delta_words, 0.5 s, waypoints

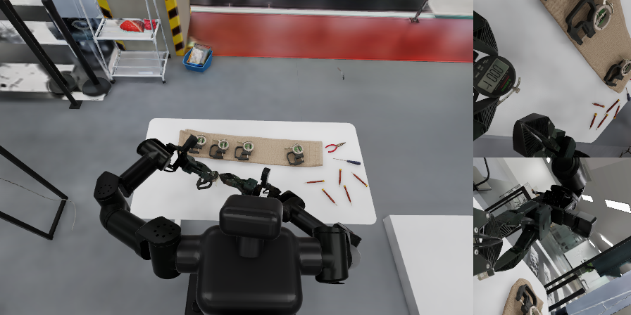R -56 1152 569, -91 0 43, 37 50 79, 0. L -103 1203 599, 74 67 -7, 35 -47 -81, 56. Camera 1304, 1 86 50, 100 -1 0

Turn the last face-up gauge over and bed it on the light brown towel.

R right 16 up 16 near 6 tipnear 5 cw 6 tipleft 11 open 78 L right 27 up 37 away 10 tipnear 15 ccw 11 tipright 12 close 41
